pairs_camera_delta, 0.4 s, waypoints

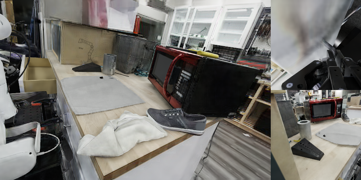R -941 -130 1039, -10 18 98, -69 69 -20, 10. Camera 310, 18 -91 -37

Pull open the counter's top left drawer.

position x=-24 y=+3 z=-20 rotation rx=-0.8 ry=-1.3 rz=+3.4 grip=-10
